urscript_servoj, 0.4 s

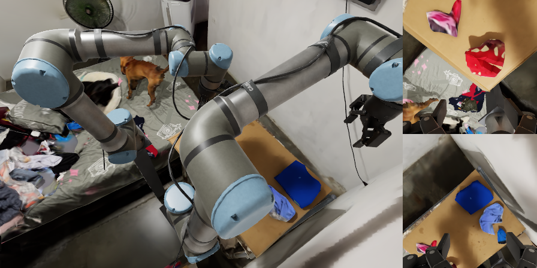R joints -103 -100 -63 -107 92 33, 502 -489 431, 0 1 -100, -72 -69 -1, 87. L joints -116 -81 -105 -93 103 26, 309 7 277, -3 25 -97, -80 -59 -13, 87. Camera -80 -450 939, 36 43 -83, 77 -64 1
servoj([-1.7988, -1.7442, -1.1075, -1.8739, 1.6012, 0.5736]) # right
rq_move(2) # right
servoj([-2.0252, -1.4053, -1.8345, -1.6259, 1.8035, 0.4499]) # left
rq_move(2) # left

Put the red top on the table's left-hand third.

halt
